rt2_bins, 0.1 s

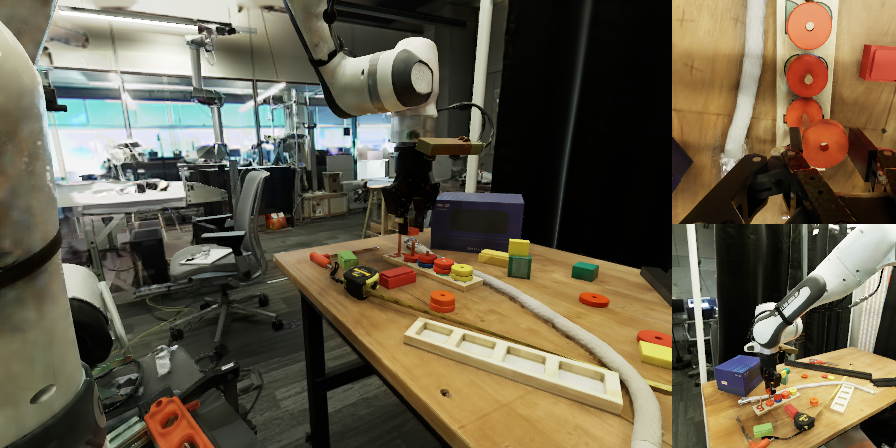R 603 106 85, -1 -1 -100, -99 14 1, 36. Camera 63 -302 246, 62 75 -22, 76 -65 -3

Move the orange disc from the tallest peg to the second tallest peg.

0 128 128 126 128 128 128 255
